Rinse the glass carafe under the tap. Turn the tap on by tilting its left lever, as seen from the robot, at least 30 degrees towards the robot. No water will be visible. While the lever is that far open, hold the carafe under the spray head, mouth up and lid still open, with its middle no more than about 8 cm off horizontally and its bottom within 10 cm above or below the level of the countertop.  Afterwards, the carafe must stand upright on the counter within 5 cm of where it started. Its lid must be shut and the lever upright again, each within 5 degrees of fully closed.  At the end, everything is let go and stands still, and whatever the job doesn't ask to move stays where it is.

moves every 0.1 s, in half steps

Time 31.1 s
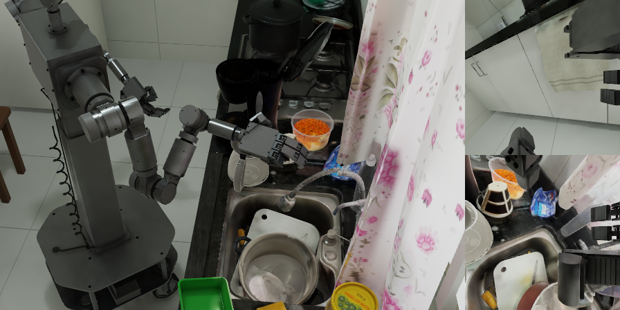C544 R541823592551572548446483582096e442842563 L406927793551547572578509439122e337831778 E460550

R475494510507498491495
R475496508507498491500
R475494508507498491500
R477496508505498493500
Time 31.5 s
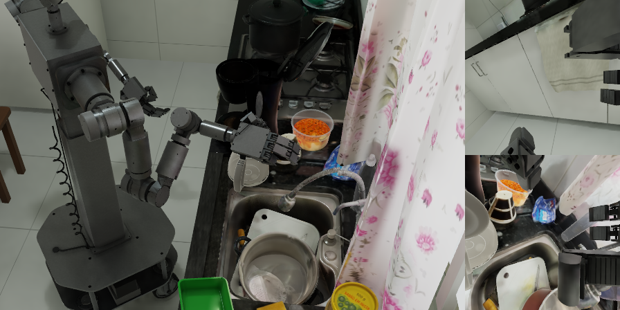C544 R536821593555566552443483581091e436844561 L406927793551547572578509439122e337831778 E460550

R477500508507492491500
R475502510508484489500
R475504510508482489500e469502440
R475508510508482489492
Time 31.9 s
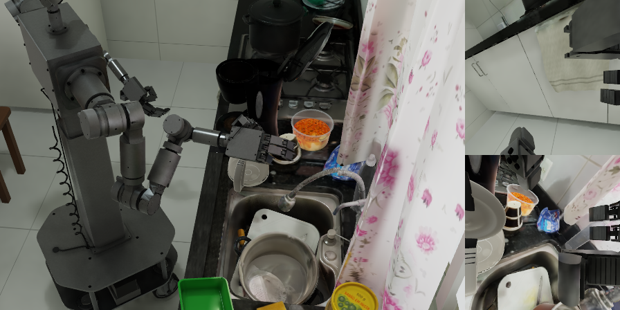C544 R531821596553556563434482573088e430845553 L405927793551547572578509439122e337831778 E460550

R475510510508482487492
R477512509508482489500
R477512508506482489496
R475512508508482487500
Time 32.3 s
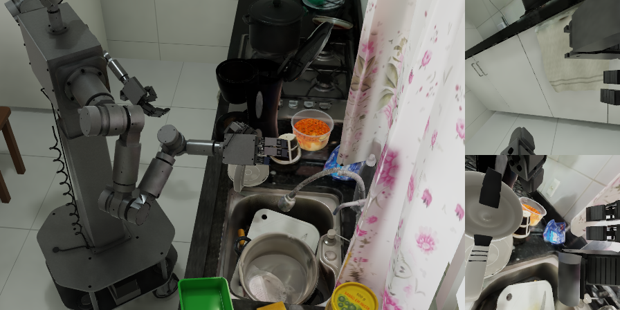C544 R526823599549546574422484561078e422843542 L405927793551547572578509439122e337831778 E460550

R479514505506484489500
R478514503505484491500
R474512504507486491500
R472514504507486491500
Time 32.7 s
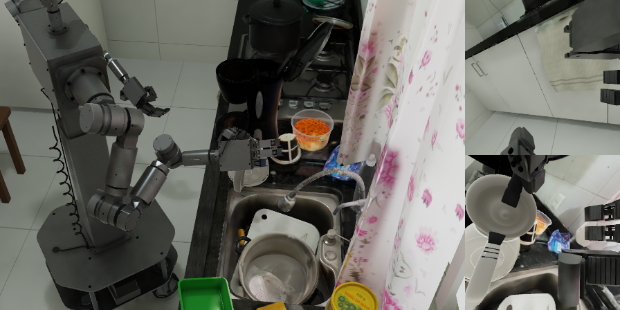C544 R521825600543537582415486551076e416841534 L405927793551547572578509439122e337831778 E460550

R484510500503492493500
R484508498502498498500
R477508497
R473510496502500500500
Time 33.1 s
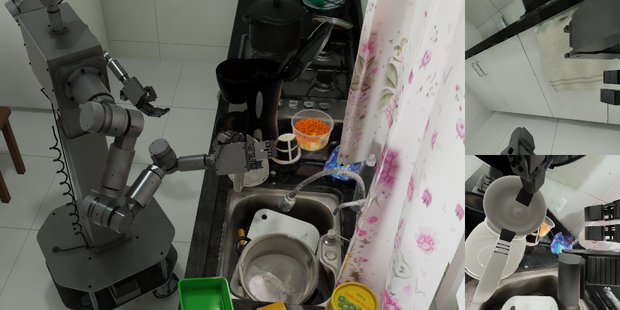C544 R516827600542535584413488548076e412840531 L405927793551547572578509439122e337831778 E460550

R473508496504500499500
R475508496
R477508497502502502500
R482506499
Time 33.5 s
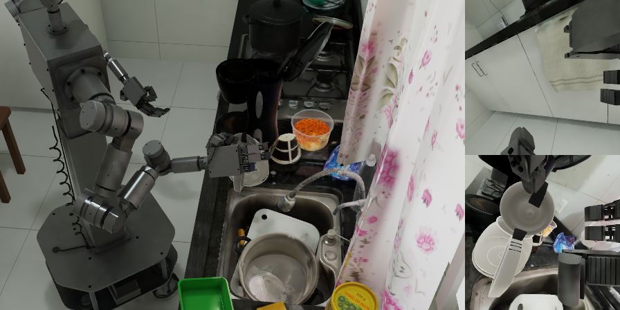C544 R512828599542534584414486548076e407839531 L405927793551547572578509439122e337831778 E460550

R485506496502500500500e493496491
R485506496e494494489
R485506496502500500500
R485504496
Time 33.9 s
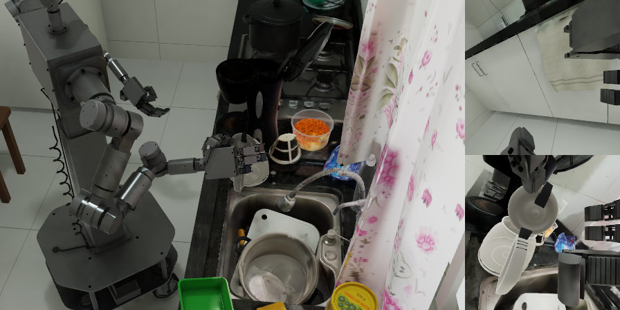C544 R508829598542532585414486548076e404839530 L405927793551547572578509439122e337831778 E460550

R488504498
R490504498
R491504497502500500500
R491502497
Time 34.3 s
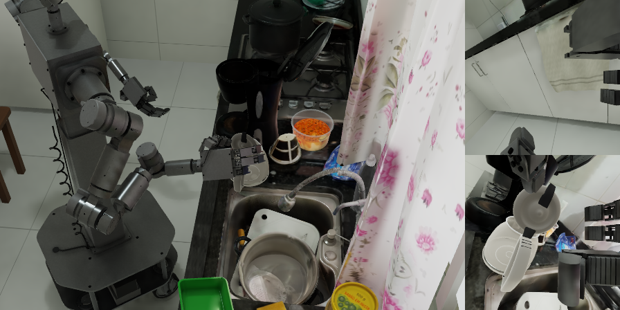C544 R506830598542531585413486548076e402838529 L405927793551547572578509439122e337831778 E460550

R491502497
R492504499
R494504499502500502500
R496502499
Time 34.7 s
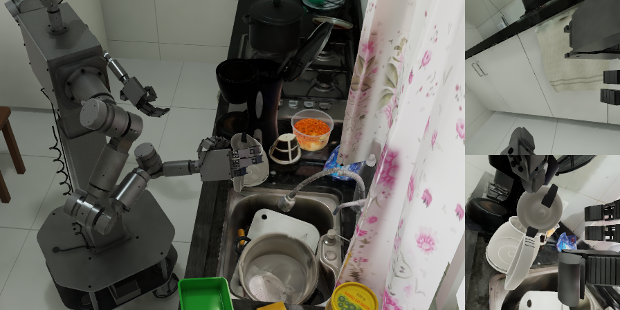C544 R505830597542531585414485548076e401838529 L405927793551547572578509439122e337831778 E460550

R496502499
R494502499
R494502499
R496502499
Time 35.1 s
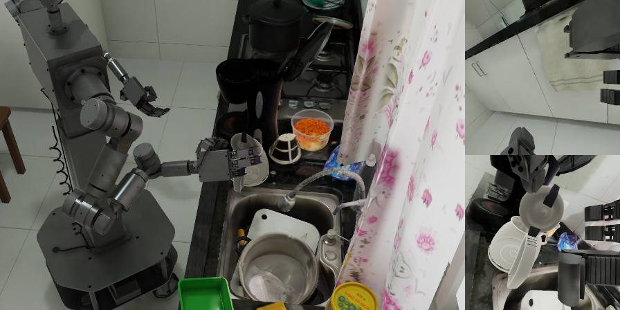C544 R504831597542531585414484548076e400837529 L405927793551547572578509439122e337831778 E460550

R496500499
R496500499
R496502499
R496502499
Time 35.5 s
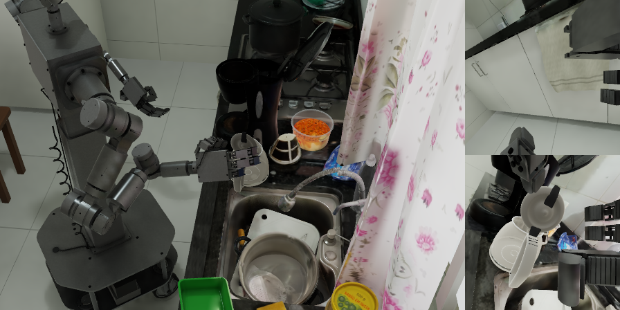C544 R503831597542531586414484548076e399837528 L405927793551547572578509439122e337831778 E460550

R496502499502502500500
R496502499
Re507498493
Re509498491
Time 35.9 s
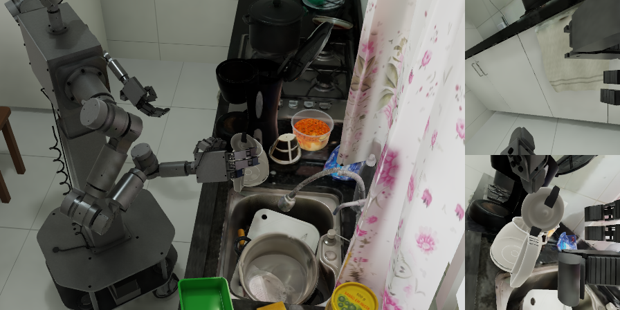C544 R502831596543530585414484549076e399837528 L405927793551547572578509439122e337831778 E460550

hold
hold
hold
R500512498503498504500
R502524498505496509500
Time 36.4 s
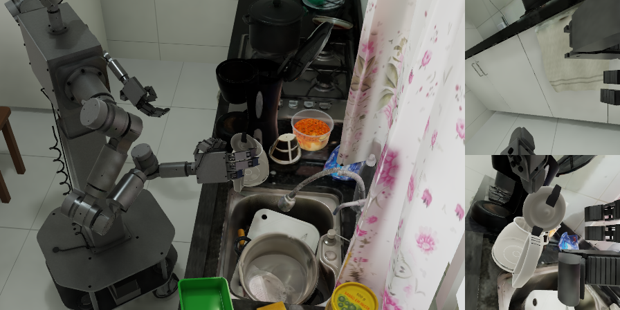C544 R502833597541529586414481547076e400837528 L405927793551547572578509439122e337831778 E460550

R502530498504498512500
R502530498503498510500
R504528497505496509500
R504526497505496509500
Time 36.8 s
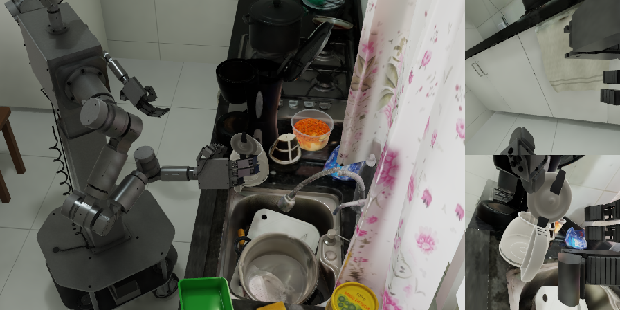C544 R503838596537529588415473545076e400836526 L405927793551547572578509439122e337831778 E460550

R502526500503498510500
R502528500503498510500
R502528500505498509500
R502530500505498507500
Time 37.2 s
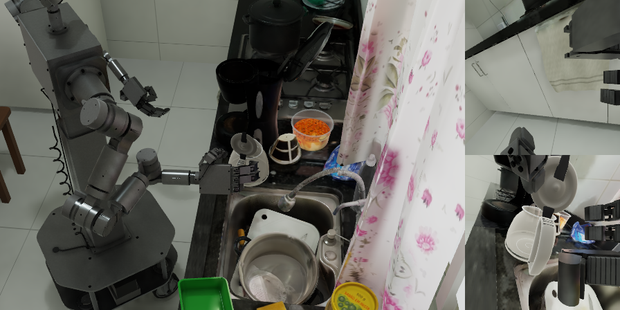C544 R503844596534528590416466542076e401835525 L405927793551547572578509439122e337831778 E460550

R502530500503498508500
R502524500503498508500
R502522502
R500526502
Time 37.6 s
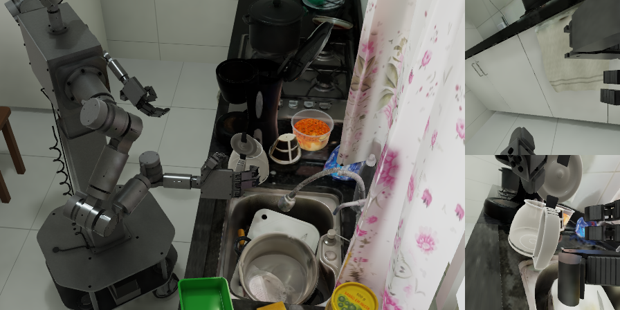C544 R503850596532527591417462540076e402835524 L405927793551547572578509439122e337831778 E460550

R500528502502500502500
R502528502
R502528502502500502500
R500520502
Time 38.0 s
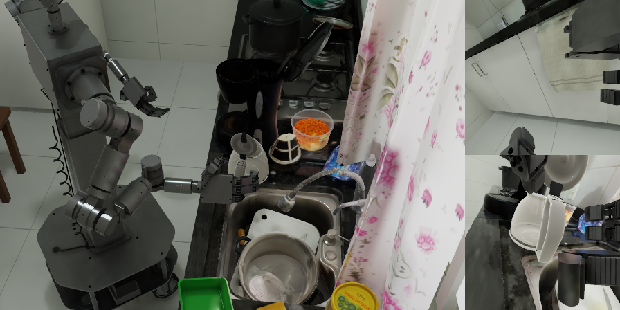C544 R504855596531526591417460540076e403836526 L405927793551547572578509439122e337831778 E460550

R503518506e490508516
R503524510500500502500e491512522
R504526512503500504500
R503516510
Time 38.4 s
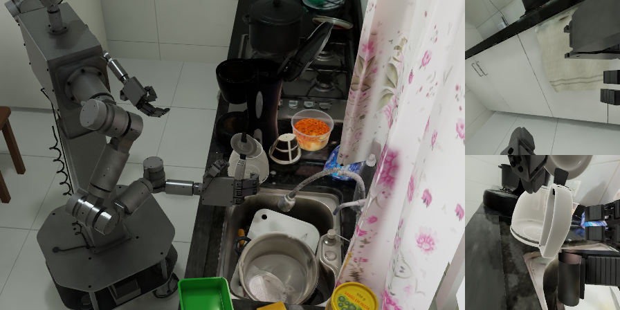C544 R504860598531526592418458539076e402838529 L405927793551547572578509439122e337831778 E460550

R506510513
R507508521
R504506514
R506504513e493510519
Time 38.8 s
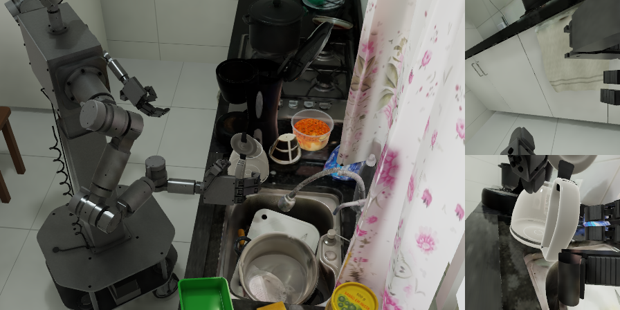C544 R505861601531526592418458539076e403840532 L405927793551547572578509439122e337831778 E460550

R507504517e494512525
R507502517
R507502517
R507502517
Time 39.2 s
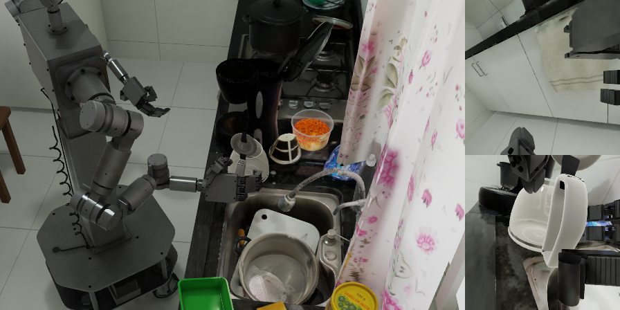C544 R507862605531526592418458539076e403841536 L405927793551547572578509439122e337831778 E460550

R504504514
R504504512
R503502508500500500460
R500500502500500500460
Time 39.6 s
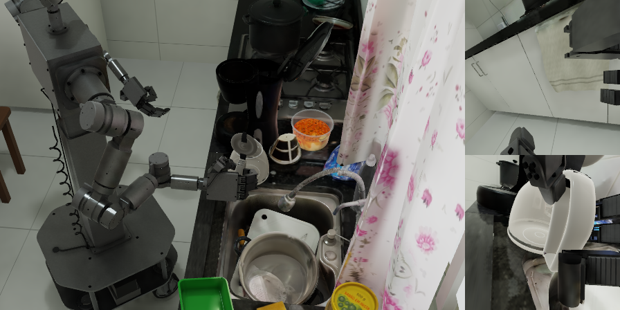C544 R508862606531526591418459540026e403842538 L405927793551547572578509439122e337831778 E460550

R500500500500500500479e493502505
R500500500500500500466
hold
hold
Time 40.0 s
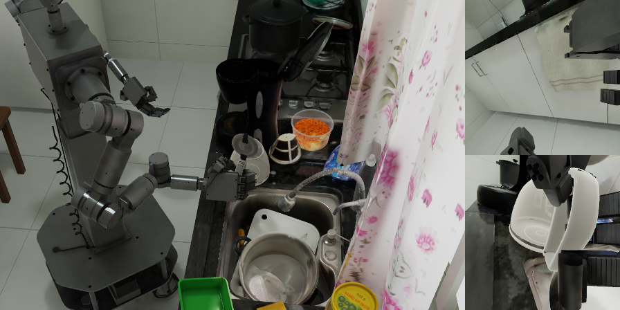C544 R508863606531526591418458540003e403842539 L405927793551547572578509439122e337831778 E460550

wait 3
R500488500
R500476500
R500470500
R500470500
